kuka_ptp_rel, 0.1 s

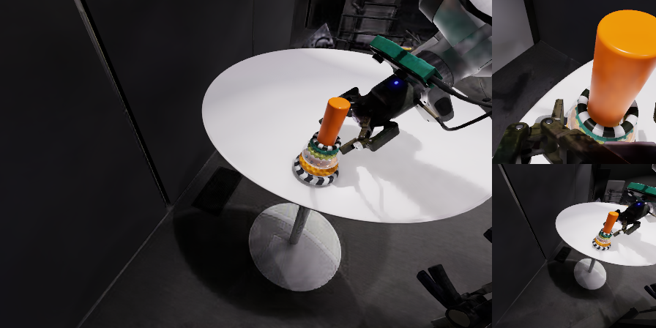R joints -4 28 9 -122 79 131 40, 571 196 105, 16 80 -58, 98 -19 0, 87. Camera 294 519 431, 62 -29 -73, -42 -91 0

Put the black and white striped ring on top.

PTP_REL {A1 -1.12, A2 -1.62, A3 -0.70, A4 -0.80, A5 -1.62, A6 -1.44, A7 0.65}
GRIP(87.2)
